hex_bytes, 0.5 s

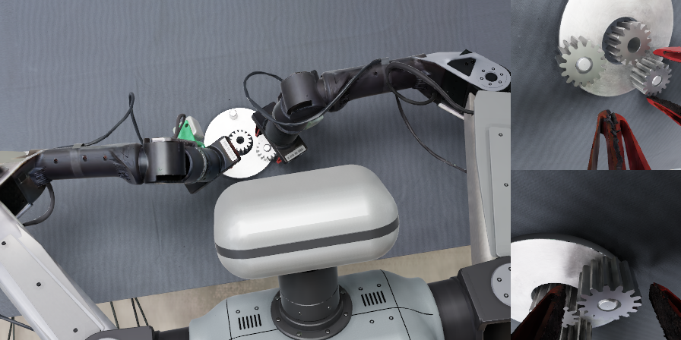R 24 1278 260, -21 97 -15, 57 -1 -82, 54. L -51 1231 213, 36 92 15, 77 -39 50, 0. Camera 1314, 0 99 17, 100 0 0

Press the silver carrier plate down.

84972B6607706D96926C9800800800800800800FFF
